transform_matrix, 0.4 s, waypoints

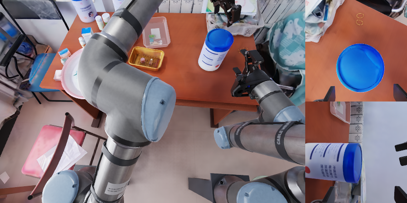R 516 -308 238, 95 22 -24, 24 5 97, 87. L 670 -241 304, 13 -26 -96, -88 -47 0, 87. Camera 69 1 770, 41 6 -91, 6 -100 -4
right matrix: -0.221 0.240 0.945 0.516 0.975 0.048 0.216 -0.308 0.006 0.970 -0.245 0.238; gripper: 0.087
left matrix: 0.451 -0.883 0.133 0.670 -0.844 -0.470 -0.257 -0.241 0.289 0.003 -0.957 0.304; gripper: 0.087

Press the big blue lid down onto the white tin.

right matrix: -0.221 0.240 0.945 0.516 0.975 0.048 0.216 -0.308 0.006 0.970 -0.244 0.238; gripper: 0.088
left matrix: 0.451 -0.883 0.131 0.670 -0.845 -0.470 -0.255 -0.241 0.287 0.005 -0.958 0.303; gripper: 0.088
